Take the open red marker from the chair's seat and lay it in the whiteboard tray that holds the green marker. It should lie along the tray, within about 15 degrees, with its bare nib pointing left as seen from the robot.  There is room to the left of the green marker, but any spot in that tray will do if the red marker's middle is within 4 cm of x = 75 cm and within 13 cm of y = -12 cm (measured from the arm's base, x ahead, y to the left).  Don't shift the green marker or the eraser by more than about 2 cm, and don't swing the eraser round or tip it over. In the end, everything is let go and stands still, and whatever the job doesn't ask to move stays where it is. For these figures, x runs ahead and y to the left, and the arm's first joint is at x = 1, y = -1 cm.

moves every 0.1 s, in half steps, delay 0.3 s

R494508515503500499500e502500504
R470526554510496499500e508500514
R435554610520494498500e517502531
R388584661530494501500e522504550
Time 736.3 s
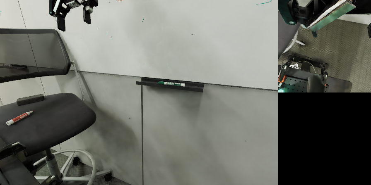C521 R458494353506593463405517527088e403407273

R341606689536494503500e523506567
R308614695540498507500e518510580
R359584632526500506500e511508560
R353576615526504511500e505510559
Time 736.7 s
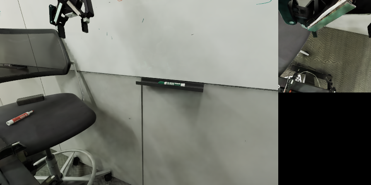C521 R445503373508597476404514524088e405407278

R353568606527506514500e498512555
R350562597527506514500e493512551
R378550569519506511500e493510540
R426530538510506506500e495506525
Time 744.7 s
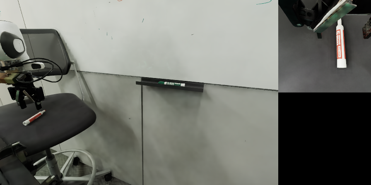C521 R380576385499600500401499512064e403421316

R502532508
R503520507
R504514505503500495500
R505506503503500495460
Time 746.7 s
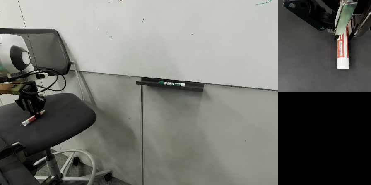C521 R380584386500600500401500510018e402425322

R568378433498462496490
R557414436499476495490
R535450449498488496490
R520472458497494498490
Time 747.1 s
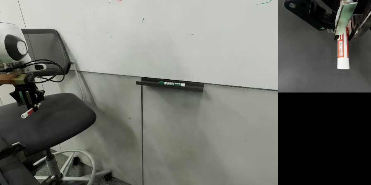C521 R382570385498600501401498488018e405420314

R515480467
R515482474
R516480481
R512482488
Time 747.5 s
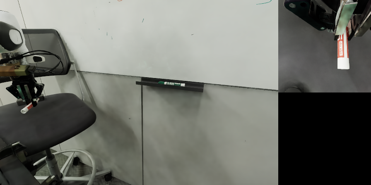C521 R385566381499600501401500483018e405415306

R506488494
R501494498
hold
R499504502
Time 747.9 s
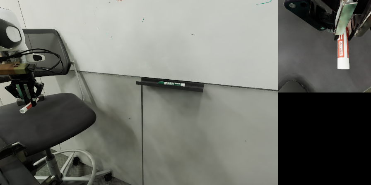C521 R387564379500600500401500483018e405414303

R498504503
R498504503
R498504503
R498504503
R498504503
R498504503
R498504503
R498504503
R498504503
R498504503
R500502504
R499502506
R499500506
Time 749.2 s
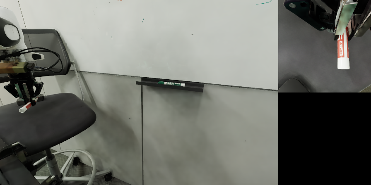C521 R387564378500600500402500483018e405413302

R500500504
hold
hold
R503500502e500500500
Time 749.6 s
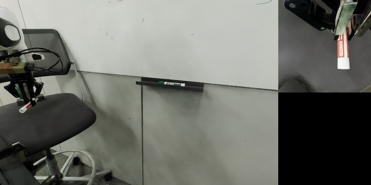C521 R386564379500600500402500483018e405413302

R508498507500498500490e502500501
R514496515502496501490e505502503
R523494523503492502490e507502504
R534492532505488503490e510502506
R544490540507484504490e514504508
R552488549507482504490e517504510
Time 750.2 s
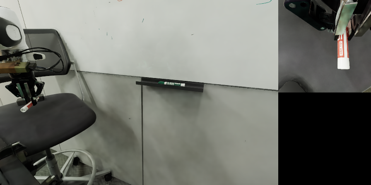C521 R388563380500600501402500482018e405413303

R561486557510480503490e519506511
R570484562511478504490e521506512
R579482563514474504490e523508512
R588482566515472502490e525508513
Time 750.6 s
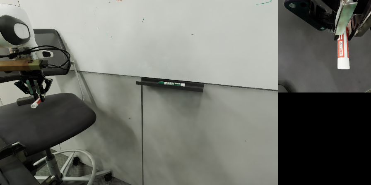C521 R395561387498600504403499474018e407414303

R600480566516470500490e528508512
R609478567517470499490e530510513
R616476567518468497490e532510512
R626474563520468493490e533510510
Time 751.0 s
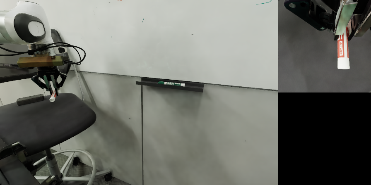C521 R409558396496599510408500462018e411415304

R632472560521468492490e533510510
R641470553521466489490e534510509
R646470547520466486490e534510509
R649468542521466484490e535512507
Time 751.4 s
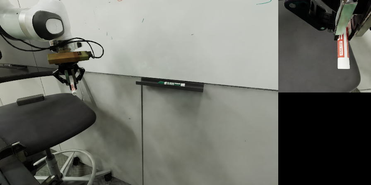C521 R428553405496598518414506449018e416416305

R652468534519468483490e535512507
R654468526518468481490e536512505
R655468520516468477490e535512504
R652468514514470476490e536512503
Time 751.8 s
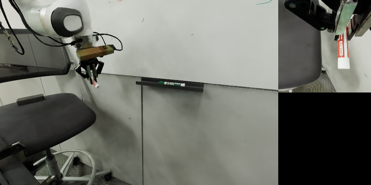C521 R451548410499596527424517437018e421417305

R649468507514470476490e534512502
R643468501513472475490e532510501
R638468496511474474490e530510501
R629470490508476475490e528510500
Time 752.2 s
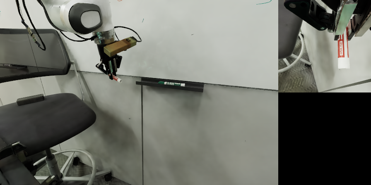C521 R475543411504594534437529428018e426418305

R618472489507478476490e526510499
R609474488506480478490e523510500
R599478486506484478490e521508501
R584482487505486480490e518508501
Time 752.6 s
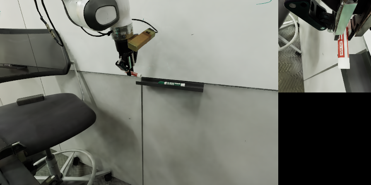C521 R495538408511592539450539422018e430419304

R569486490503488483490e516508500
R552488494503490488490e513506501
R536492498503492490490e510504503
R521494503502496492490e505504503
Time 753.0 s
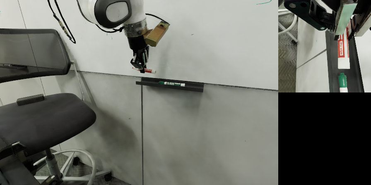C521 R509534405516590541460544420018e432420304

R511498504
R506500506
R506500506
R506500506
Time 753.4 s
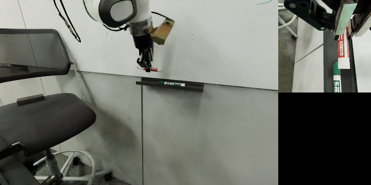C521 R513533404518589542463546419018e433420303

R504500505
R502500504
hold
hold
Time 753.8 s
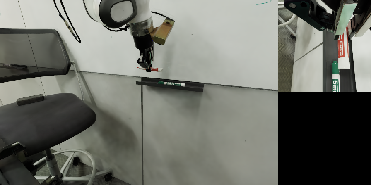C521 R513533404519588543464547419018e434420304

hold
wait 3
R494520522
R488538544
R489538542
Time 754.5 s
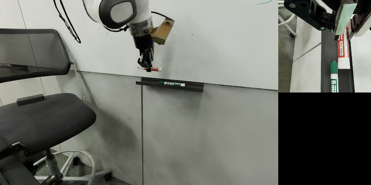C521 R513533405519588543464547419018e434421304

R489548554
R492554560
R497540547
R505538535
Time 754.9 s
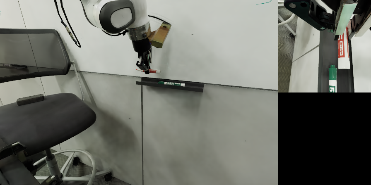C521 R511538410519588543466547418018e435423308

R513534522
R516528512
R515524506
R510518503
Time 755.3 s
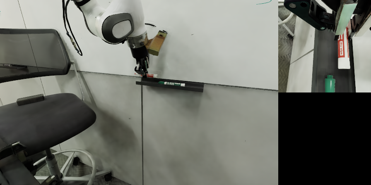C521 R509545417518588543466547418018e438428313

R509514501
R505508499499504502514
R505502499501504503507
R505500499501504503508
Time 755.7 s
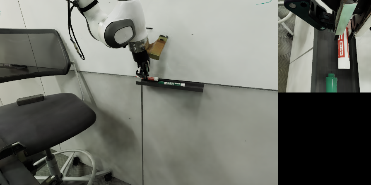C521 R511548417519588543466547419018e439430315

R504498498
R504500498
R502500497
hold
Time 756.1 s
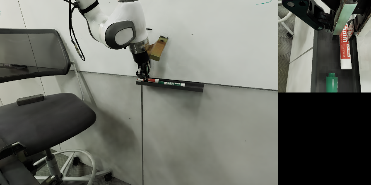C521 R511548418519588543466547419026e440431316

hold
hold
hold
R494470494
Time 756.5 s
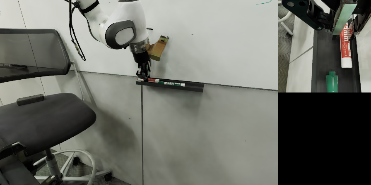C521 R512548417519588543465547419026e440431315

R490438485
R478400459499498502540
R466370428497498501540
R464396427497498501540
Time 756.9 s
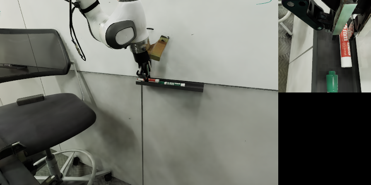C521 R512547418519588544464548420026e439429314

R463432434495500501532
R468472448495500501522
R474496461495500501512
R481504470
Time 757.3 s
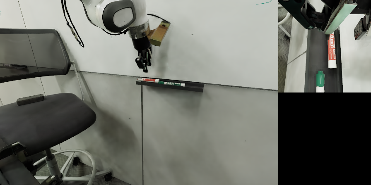C521 R511531414519587545464549420058e434423308

R483502474
R487496478
R489490487
R494490494
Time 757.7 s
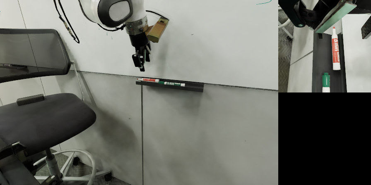C521 R509532411519588543464547420071e432420305

R497494498
hold
hold
R503504502
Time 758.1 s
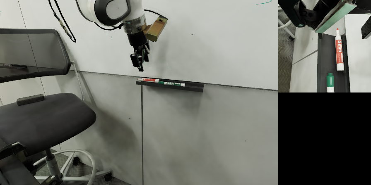C521 R507530409519588543464547419071e431419304

R502504504
R502502504
R502502504
R502502504
R502502504
R504502505
R504502505
R504502505
R504502505
R504502505
R504502505
R504502505
R502500504
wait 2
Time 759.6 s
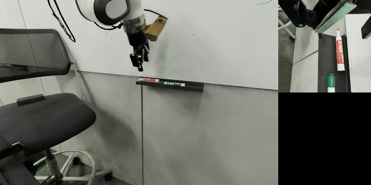C521 R507531409519588543464547419071e431419304

hold
hold
hold
hold
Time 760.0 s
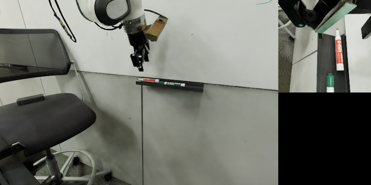C521 R508531409519588543464547419071e431419304

hold
hold
hold
hold
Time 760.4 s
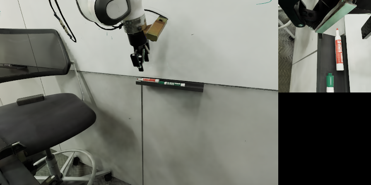C521 R508531409519588543464547419071e431419304

hold
hold
hold
hold
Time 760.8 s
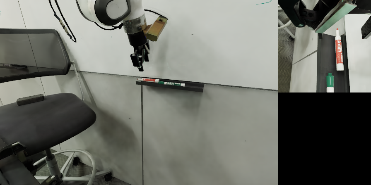C521 R508531409519588543464547419071e431419304

hold
hold
hold
hold
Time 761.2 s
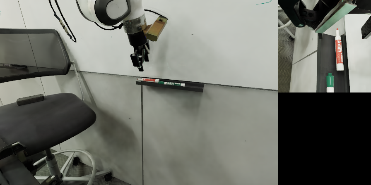C521 R508531409519588543464547419071e431419304

done
